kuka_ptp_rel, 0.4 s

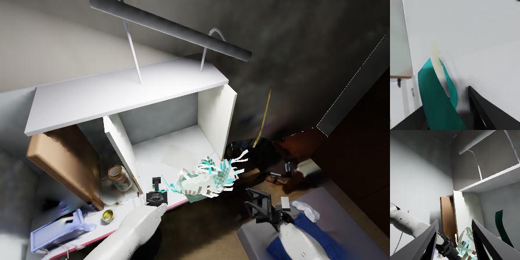R joints 11 -25 17 81 -66 33 82, 399 -139 314, 28 74 62, 96 -27 -11, 49. L joints 7 30 -41 -74 57 21 -38, 530 261 19, 56 18 -81, 14 -98 -13, 37. Torso joints -60. Base. Camera 155 61 958, 67 -1 -74, -2 -100 0

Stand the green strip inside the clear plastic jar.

R: GRIP(49.3)
L: PTP_REL {A1 -4.10, A2 7.63, A3 -0.80, A4 -7.34, A5 -1.83, A6 -5.23, A7 11.07}
L: GRIP(38.1)
